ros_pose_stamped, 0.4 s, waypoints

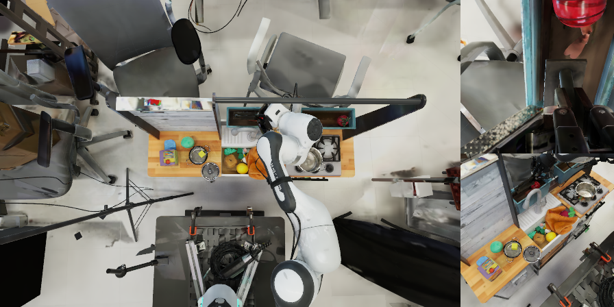R 795 -125 348, 33 43 -84, -93 -2 -38, 11. Camera 528 -16 1308, 10 0 -99, 4 -100 0
pose: {position: {x: 0.7951, y: -0.1253, z: 0.3478}, orientation: {x: -0.714, y: 0.641, z: 0.021, w: 0.282}}
gripper: {position: 0.0107}

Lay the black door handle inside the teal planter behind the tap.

pose: {position: {x: 0.7993, y: -0.1184, z: 0.3413}, orientation: {x: -0.719, y: 0.643, z: 0.034, w: 0.262}}
gripper: {position: 0.0000}
